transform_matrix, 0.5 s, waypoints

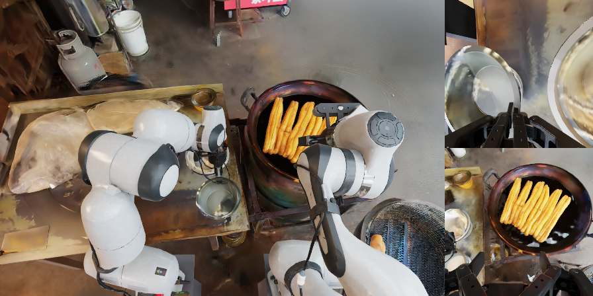R 348 -304 448, 48 1 -88, 0 -100 -2, 90. L 370 22 115, -41 -3 -91, 91 8 -41, 5. Camera -95 -13 1162, 52 2 -86, -1 -100 -2
right matrix: 0.880 -0.003 0.476 0.348 -0.011 -1.000 0.014 -0.304 0.475 -0.018 -0.880 0.448; gripper: 0.090
left matrix: -0.084 0.907 -0.413 0.370 0.996 0.077 -0.033 0.022 0.002 -0.414 -0.910 0.115; gripper: 0.005

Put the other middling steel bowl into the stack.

left matrix: -0.092 0.907 -0.410 0.398 0.996 0.085 -0.036 0.030 0.002 -0.412 -0.911 0.166; gripper: 0.000
